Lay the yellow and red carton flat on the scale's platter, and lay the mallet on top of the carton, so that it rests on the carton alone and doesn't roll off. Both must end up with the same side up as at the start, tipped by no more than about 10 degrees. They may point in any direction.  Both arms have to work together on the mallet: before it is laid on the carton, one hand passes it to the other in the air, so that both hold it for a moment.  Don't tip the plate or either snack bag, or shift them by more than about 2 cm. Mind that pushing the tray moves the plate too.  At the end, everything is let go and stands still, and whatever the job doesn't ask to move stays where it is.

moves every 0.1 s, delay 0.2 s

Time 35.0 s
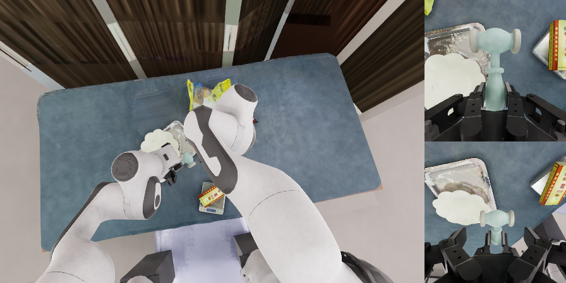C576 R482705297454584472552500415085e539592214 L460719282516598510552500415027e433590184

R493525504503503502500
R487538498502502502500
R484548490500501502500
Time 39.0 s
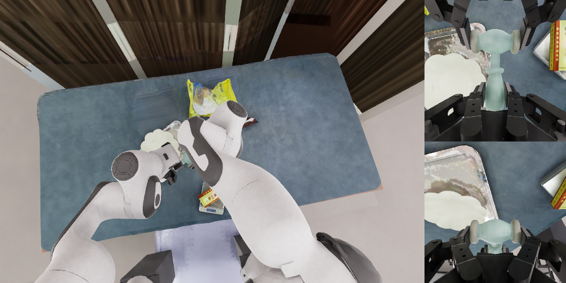C576 R475720291450581470552500414066e534596220 L460720283516598510553500415027e433590184

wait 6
L501500500500500500540
L501499500500500500540
L501499500500500500540
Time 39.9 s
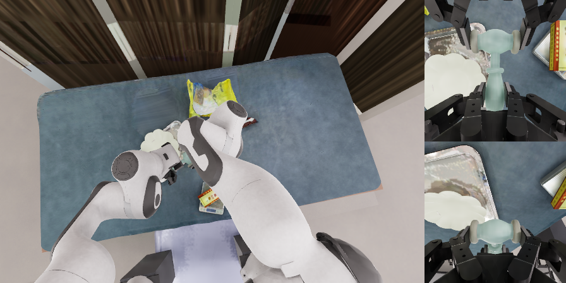C576 R475720291450581470552500414066e534596220 L460720283516598510553500415032e433590184

L501500500500500500540
R510500492 L498489493498501500540
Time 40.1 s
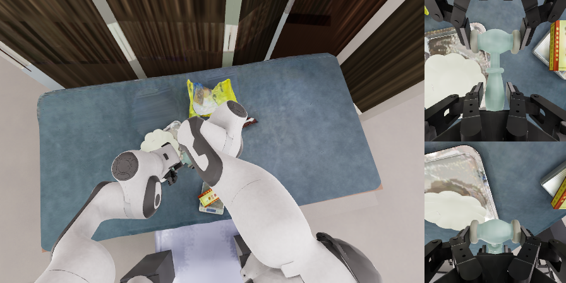C576 R475720291450581470552500414066e534596220 L460720283516598510553500415049e433590184

R520500485501500499490 L496478487495501500531
R540501473503500498490 L482457480496501500522
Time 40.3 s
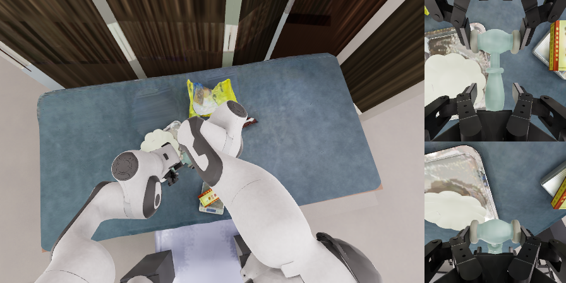C576 R476720291450581470551500414066e534595220 L460719281516598509552499415068e433589183

R556502463505500497490 L469440478498500500513
R570505451506499496490 L460440478
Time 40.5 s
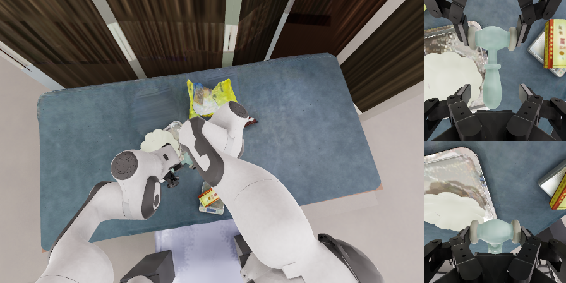C576 R480721288450581470551500414066e536594218 L459714279517598505552495415083e432588178

R576507442506498495490 L456448476
R573519440506498496490 L466467485504500502500
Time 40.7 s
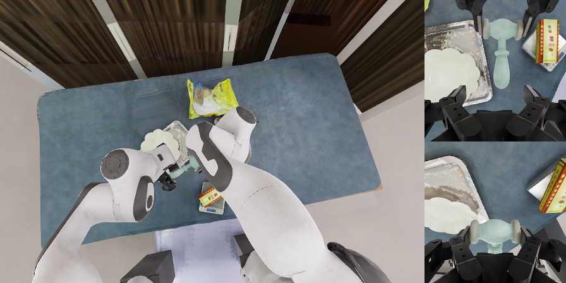C576 R486721284451582471550500414066e539592214 L455706277518598505552495415085e430587172

R567531441506498496490 L478483496506500502500
R548539456505497497490 L489496501504500502500
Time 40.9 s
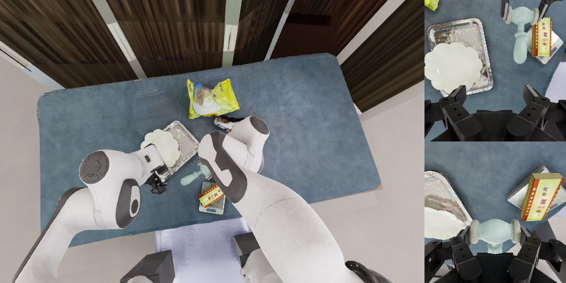C576 R497723277452583472550500414066e543590209 L450699274518598506553496415085e429586164

R531543471504497497490 L494503503503501502500
R512534481501497500490 L495505504502501502500
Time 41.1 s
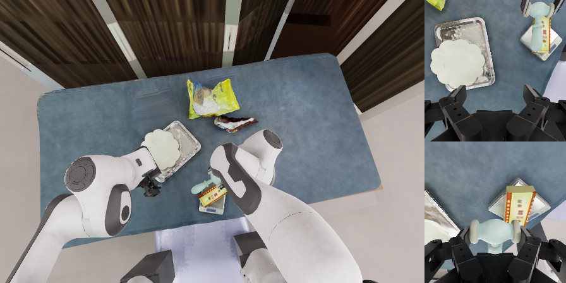C576 R507730267454585473551501414066e546589205 L448696274518598508553498415085e428586160

R501527486498497501490 L495505504502501502500
R499520492499497501490 L495504505502500502500
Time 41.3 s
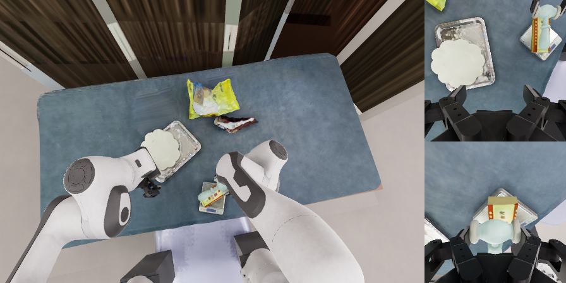C576 R509734264454584472552500414066e545589207 L448697273518598508552497415085e428586160

R498514496 L495504505502500502500
R498509500 L495504505
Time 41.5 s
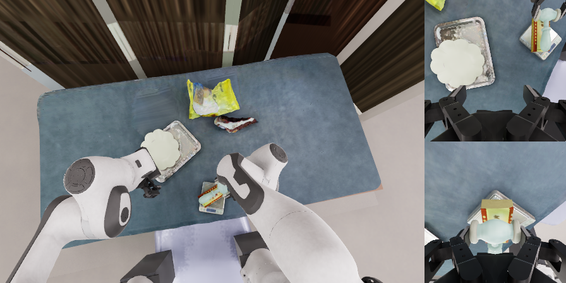C576 R509735263454584471552499415066e545590208 L448697273518598508552498415085e428586160

R499507502 L496503504
R499506502 L498503503
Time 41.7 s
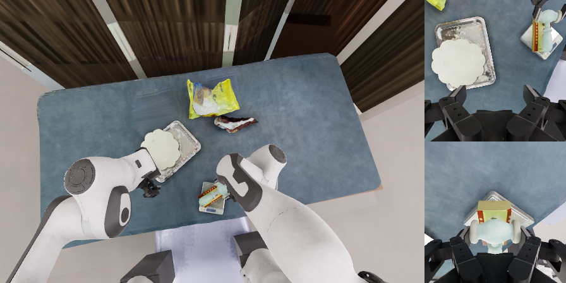C576 R508736262453583470553499415066e544590209 L447697274517598509552499415085e428586160

R499506502 L499502503
R499506502 L500501502
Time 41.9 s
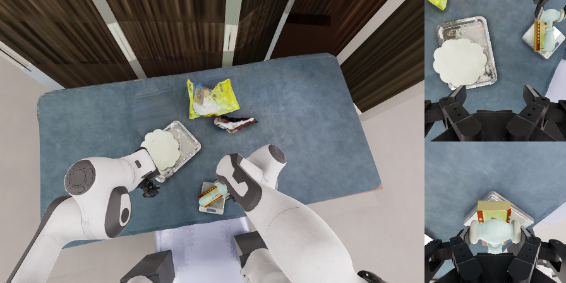C576 R508736262453583471553500415066e544590209 L447697274517598510552500415085e428586161

R500505502
R501504502
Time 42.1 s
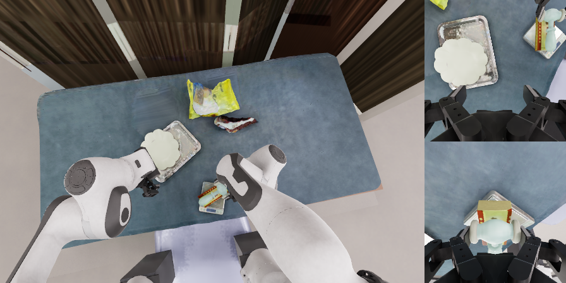C576 R508737262453583471553500415066e544590209 L447698274516598510552500415085e428586161

R501502502
R501501502
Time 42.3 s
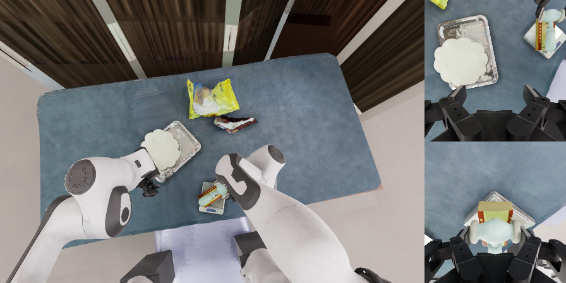C576 R508738262454584471554500416066e543590210 L447698274516598510552500415085e429586161

hold
hold
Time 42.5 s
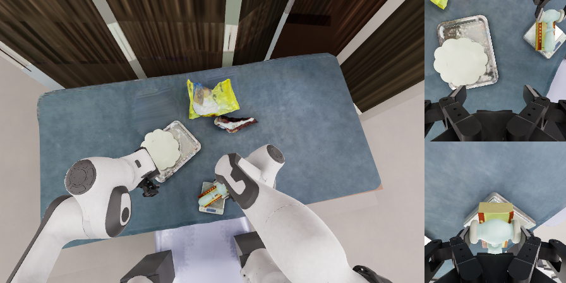C576 R508738262454584471554500416066e543590211 L447698274516598510552500415085e429586161

hold
hold
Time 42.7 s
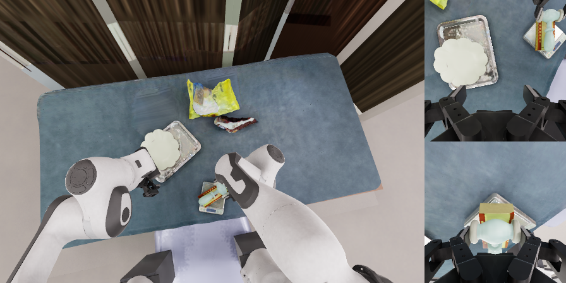C576 R508738263454584471554500416066e543590211 L447698274516598510552500415085e429586161

hold
hold
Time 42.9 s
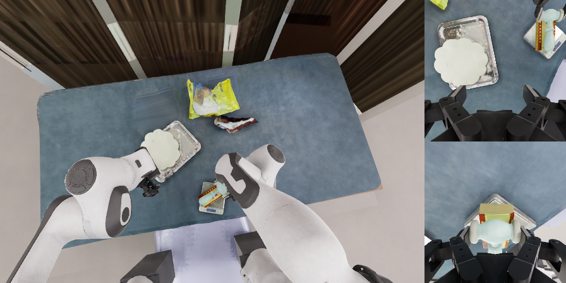C576 R508738263454584471554500416066e543590211 L447697275516598510552500415085e429586161

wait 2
R500500499500500500519
R500501499500500500519
R500501499500500500519
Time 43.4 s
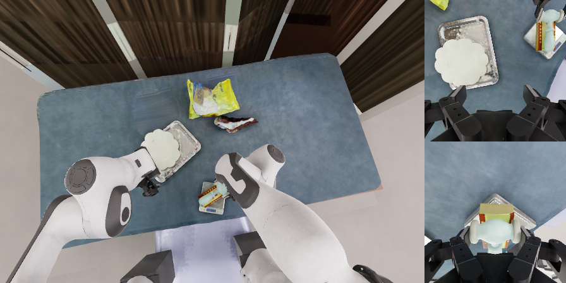C576 R508738263454584471554500416066e543590211 L447697275516598510552500415085e429586161

R500500499500500500513
R503489497498500501500
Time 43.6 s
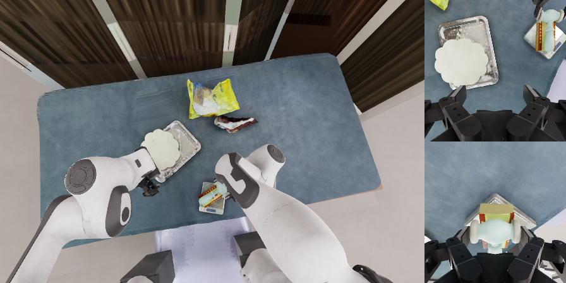C576 R508738263454584471554500416081e543590211 L447698275516598510552500415085e429586161

R506478495495499502500
R516460501495499502500
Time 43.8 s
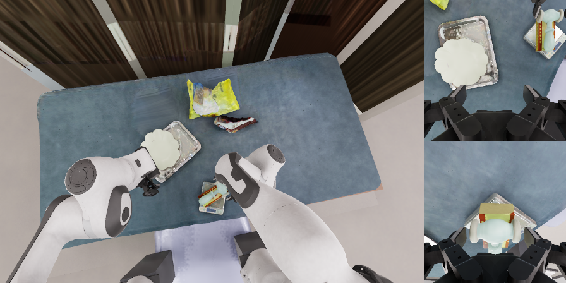C576 R508738263454584471554500416085e543590211 L447698275516598510552500415085e429586161

R527443509496499501500
R532439519500501499500
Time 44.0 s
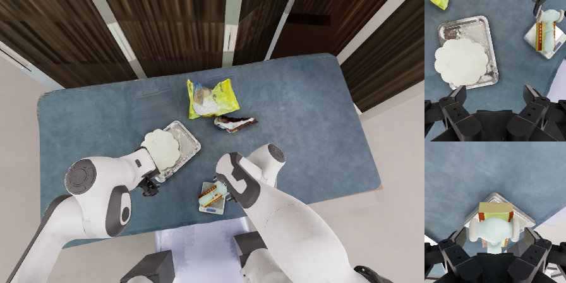C576 R510734263453582468555499417085e545590209 L447698275516598510552500415085e429586161

R535441524503503498500
R525458515502503498500
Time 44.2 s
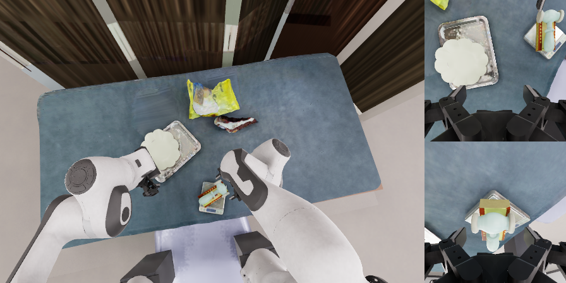C576 R514726267453583469555500417085e548588204 L447698275516598510552500415085e429586161

R516474503
R509487495498501498500
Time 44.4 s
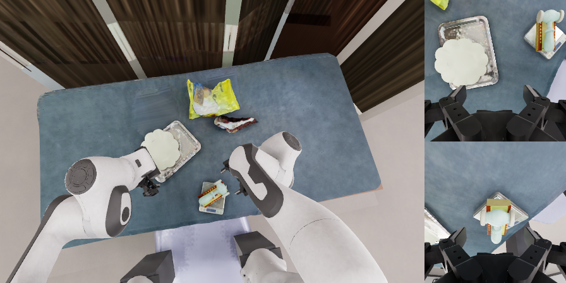C576 R517721271452583472554503416085e550588201 L447698275516598510552500415085e429586161

R506495492497500497500
R506497491496500497500
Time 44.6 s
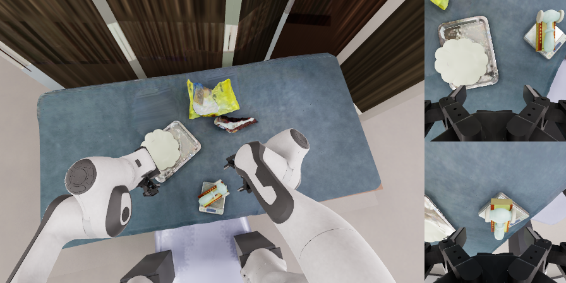C576 R518719272452584474553504416085e551587198 L447698275516598510552500415085e429586161

R506497491496500497500
R505496493497500498500
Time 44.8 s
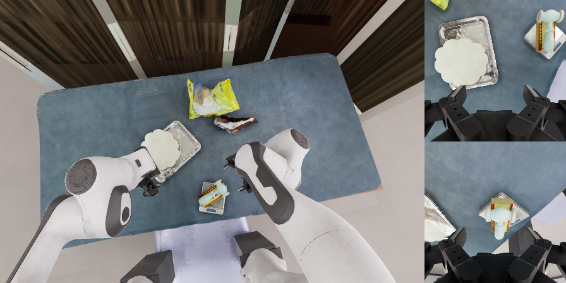C576 R518719271453584472554502416085e552587198 L447698275516598510552500415085e429586161

R504496496
R502496498
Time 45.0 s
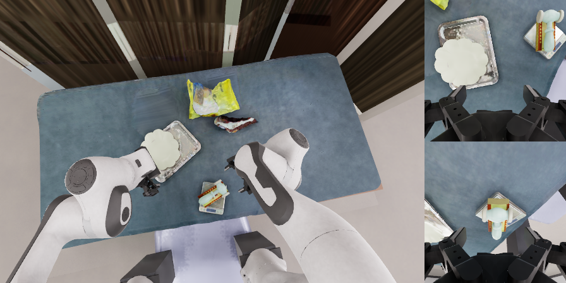C576 R519719270454584471554500416085e552587198 L447698275516598510552500415085e429586161

R501496500
R499498500
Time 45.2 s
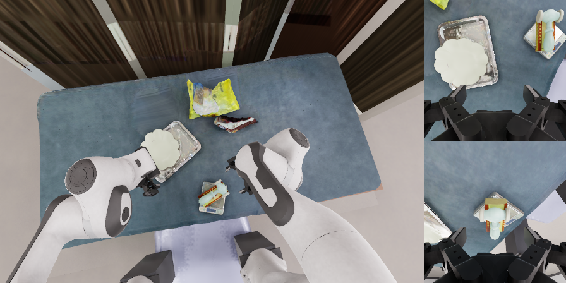C576 R519718269454584470554500416085e552587197 L447698275516598510552500415085e429586161

hold
hold
